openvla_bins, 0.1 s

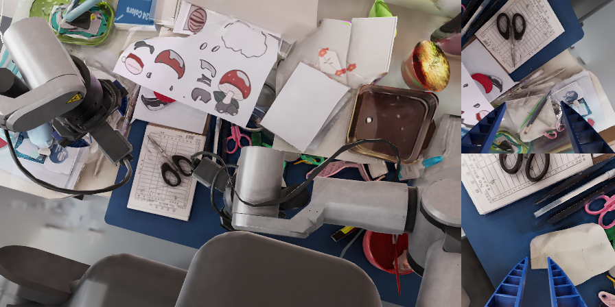R 22 96 1113, -9 12 99, 56 -82 15, 28. L -231 -50 1029, 5 24 97, -74 66 -12, 78. Camera 1152, 0 -18 -98

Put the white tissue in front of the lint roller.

128 130 129 129 129 125 70 128 128 128 128 128 128 191
